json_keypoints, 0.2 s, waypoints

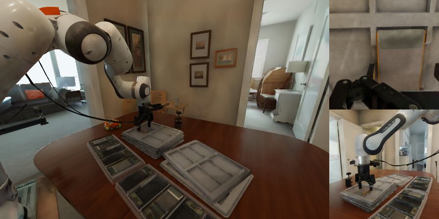R 623 215 55, -5 0 -100, -99 -16 5, 88. Camera 181 -494 438, 64 72 -29, 74 -67 -2
{"arm": {"points": [629.0, 215.4, 175.2, 676.7, 223.3, 52.7, 569.7, 206.4, 58.0]}}

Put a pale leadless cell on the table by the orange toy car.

{"arm": {"points": [630.2, 221.4, 175.3, 680.5, 228.0, 53.9, 573.9, 209.5, 57.0]}}
